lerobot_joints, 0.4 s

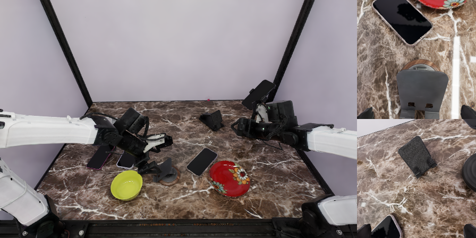R joints 23 69 36 -3 -5 23, 333 -264 145, 73 35 -58, 15 -92 -37, 95. L joints -48 89 56 -24 19 28, 211 80 102, 9 -59 -80, -99 -14 0, 92. Camera -179 -7 635, 76 1 -65, 0 -100 -2
{"right_j1.pos": 23.2, "right_j2.pos": 68.8, "right_j3.pos": 35.8, "right_j4.pos": -3.1, "right_j5.pos": -5.1, "right_j6.pos": 23.3, "right_grip.pos": 100, "left_j1.pos": -48.3, "left_j2.pos": 89.5, "left_j3.pos": 55.7, "left_j4.pos": -24.2, "left_j5.pos": 19.0, "left_j6.pos": 28.2, "left_grip.pos": 97}

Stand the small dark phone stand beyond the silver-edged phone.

{"right_j1.pos": 23.2, "right_j2.pos": 68.8, "right_j3.pos": 35.8, "right_j4.pos": -3.1, "right_j5.pos": -5.1, "right_j6.pos": 23.3, "right_grip.pos": 100, "left_j1.pos": -48.5, "left_j2.pos": 90.1, "left_j3.pos": 55.6, "left_j4.pos": -23.7, "left_j5.pos": 19.6, "left_j6.pos": 28.9, "left_grip.pos": 97}
